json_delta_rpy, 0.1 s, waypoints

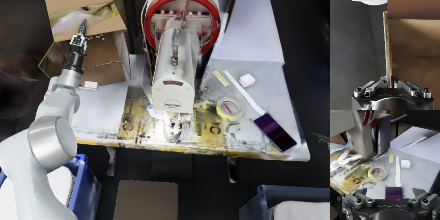R 422 -436 231, 76 34 -55, 40 -92 0, 101. L 870 272 348, 87 -28 40, 44 10 -89, 9. Camera 120 89 860, 56 -7 -83, -13 -99 0

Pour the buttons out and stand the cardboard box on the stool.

{"left": {"position": {"x": -12.2, "y": -0.4, "z": -4.0}, "rotation": {"roll": 0.0, "pitch": -2.6, "yaw": 0.3}, "grip": 0.00}}
